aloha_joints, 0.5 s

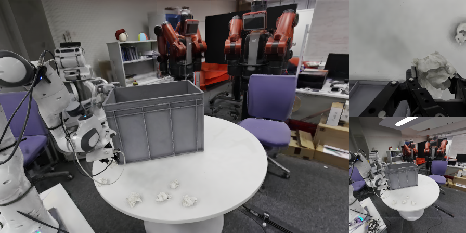R joints -9 4 19 -162 -22 181 -17, 407 109 106, 24 6 -97, -74 66 -14, 44. Camera 63 -768 745, 64 65 -40, 69 -72 -7
[-0.158, 0.067, 0.327, -2.835, -0.390, 3.163, -0.304, 0.50]

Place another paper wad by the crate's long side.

[-0.371, 0.367, 0.453, -2.628, -0.412, 3.109, -0.535, 0.04]
